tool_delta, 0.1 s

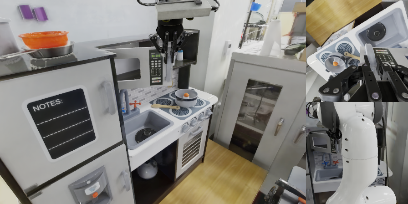R 50 142 553, 0 98 17, -99 2 -16, 18. Camera 458, -1 49 87, 100 3 0

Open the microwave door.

R549512491501497518482
